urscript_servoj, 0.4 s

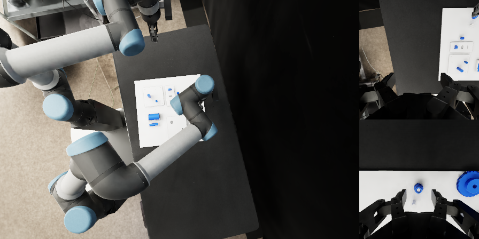R joints -158 -44 70 -115 -90 30, 646 160 56, -1 0 -100, -14 -99 1, 48. L joints -172 -84 92 -98 -90 16, 510 454 301, 0 0 -100, -15 -99 0, 85. Camera 500 -19 1081, 2 9 -100, 97 -25 0
servoj([-2.7500, -0.7652, 1.2228, -2.0136, -1.5703, 0.5315]) # right
rq_move(112) # right
servoj([-3.0064, -1.4610, 1.6084, -1.7137, -1.5691, 0.2880]) # left
rq_move(0) # left

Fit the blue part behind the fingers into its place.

servoj([-2.7506, -0.7743, 1.2276, -2.0220, -1.5677, 0.5310]) # right
rq_move(111) # right
